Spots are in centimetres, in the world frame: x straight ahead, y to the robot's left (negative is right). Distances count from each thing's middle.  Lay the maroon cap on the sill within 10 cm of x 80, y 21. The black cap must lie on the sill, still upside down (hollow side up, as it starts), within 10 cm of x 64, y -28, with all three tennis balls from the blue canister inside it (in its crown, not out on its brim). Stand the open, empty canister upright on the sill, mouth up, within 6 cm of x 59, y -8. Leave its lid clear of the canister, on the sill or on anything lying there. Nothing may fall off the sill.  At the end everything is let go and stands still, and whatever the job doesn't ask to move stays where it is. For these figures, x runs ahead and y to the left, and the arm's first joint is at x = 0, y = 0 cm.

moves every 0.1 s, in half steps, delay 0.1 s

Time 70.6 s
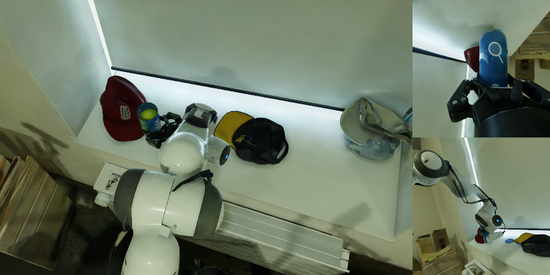C562 R445787421424537553443501418073e478673310

R498478484
R498486487
R498494493
hold
R501504501
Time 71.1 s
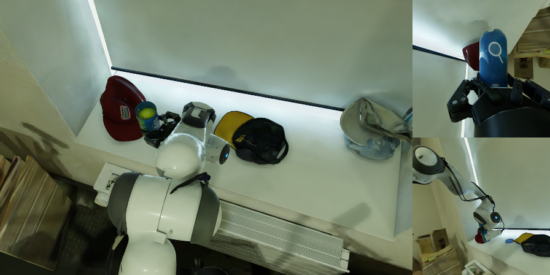C562 R444784419424538552443500418073e477670308

R501504501
R502504504
R502502504
R530484501499502501490
R561464497497504500490
R585462489491512495490
R596462483488520489490
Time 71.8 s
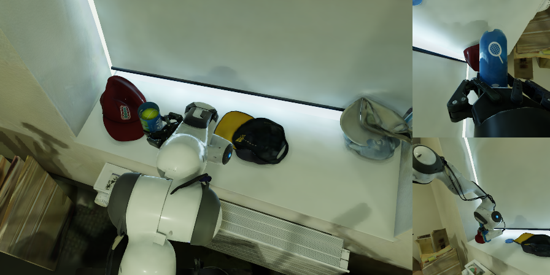C562 R451783418425540553442499419073e477669306

R588472476487522488490
R584488467483526484490
R582500462478528479490
R571504465481526482490
R571504465480526481490
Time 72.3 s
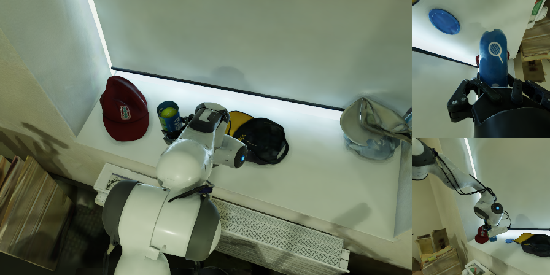C562 R467780415437551558431497428073e477664300

R577506465478528479490
R567506470481524482490
R571506468480526481490
R577506465480528481490
R567506470481526482490
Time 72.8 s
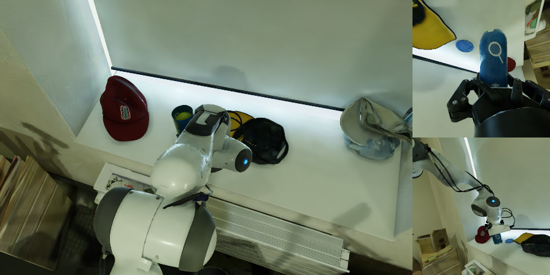C562 R481783410452564560420496440073e474661295

R571504468481526482490
R577506468478528479490
R569504471482526481490
R571504471482528481490
R577506468481528479490
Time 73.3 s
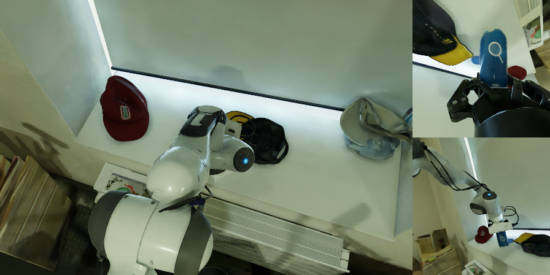C562 R496785405470576558411499455073e473659293

R570506470481524482490
R573506470482526481490
R580506468481530479490
R569504471482526481490
R571506471482526481490
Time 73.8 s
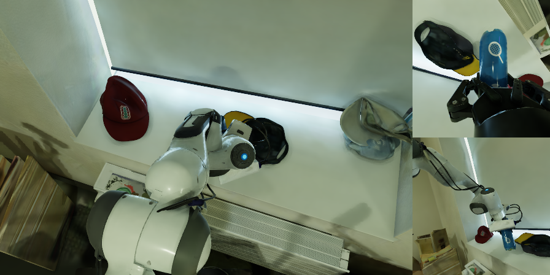C562 R510787400488585551405504470073e472659293

R577508471481528479490
R570508475482526481490
R576510475482528481490
R581514475482528478490
R573516481484526479490
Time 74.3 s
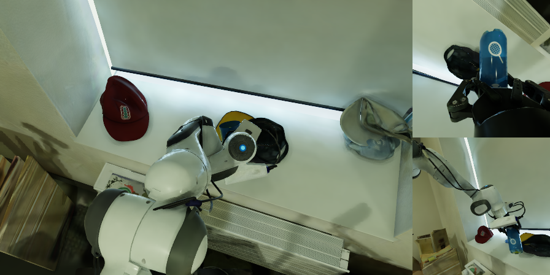C562 R524787393504592540402511485073e471659294

R579518481482526478490
R586518482481528476490
R577516488485524478490
R578514494487522479490
R574512498485520481490
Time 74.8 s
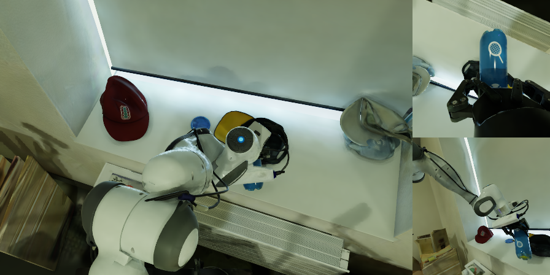C562 R537790387520594526402521500073e467661298

R571510501487518482490
R562510504487516485490
R546508510490510488490
R540506510491508489490
R536504512491506489490
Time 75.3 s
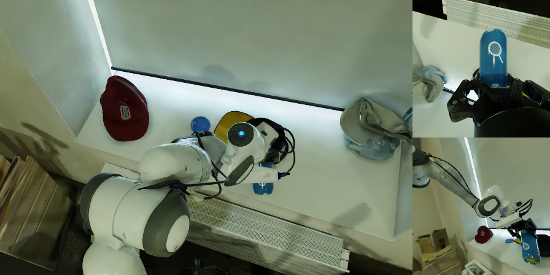C562 R547791383530594517405529509073e463665304

R534502510491506492490
R533502509491506492490
R531502510491504492490
R530502509493504490490
R530502509493504490490
